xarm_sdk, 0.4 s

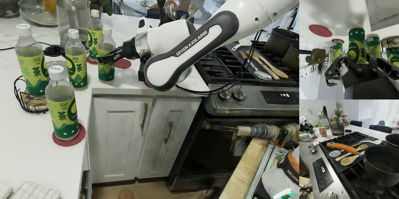R 728 212 106, 82 23 -53, -28 96 0, 62. Camera 210 625 461, 44 -64 -63, -74 -66 15
arm.set_servo_cartesian([727.5, 211.8, 106.3, -179.7, 58.0, -163.7])
arm.set_gripper_position(594)

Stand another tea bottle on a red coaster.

arm.set_servo_cartesian([723.5, 210.5, 164.9, -180.2, 57.6, -164.1])
arm.set_gripper_position(212)
